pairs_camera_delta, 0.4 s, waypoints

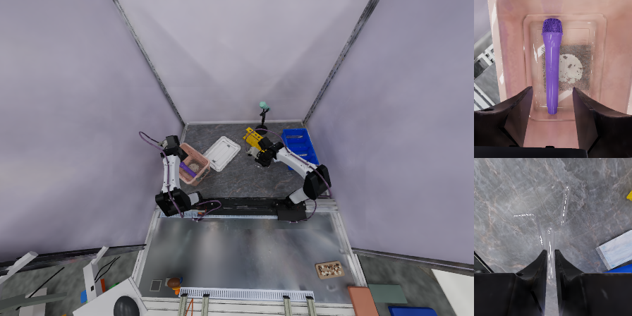R 181 47 919, -26 33 91, 36 -84 41, 10. L -379 14 884, -43 7 90, 63 -68 36, 50. Camera 955, -4 -49 -87

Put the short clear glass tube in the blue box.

R: position x=+73 y=-59 z=+18 rotation rx=+1.5 ry=-4.6 rz=-6.9 grip=-10 | L: position x=+1 y=-1 z=-9 rotation rx=-0.5 ry=+0.1 rz=-0.1 grip=-1
